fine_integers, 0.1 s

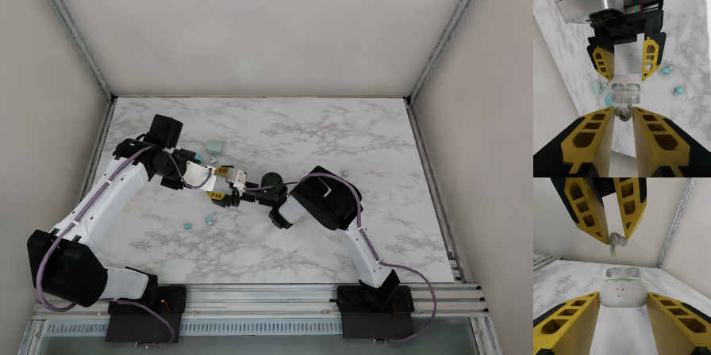R 307 146 113, 22 97 7, 95 -23 19, 58. L 294 183 181, 33 -29 -90, -86 30 -41, 22. Camera -164 1 956, 50 -1 -86, -1 -100 1
30750,14585,11313,-12398,-11978,-15555,5811,29436,18338,18063,-16749,24386,-6639,2179

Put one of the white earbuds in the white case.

29972,15353,11507,-12194,-12086,-15504,4734,28216,18458,16324,-17070,24929,-5881,1844
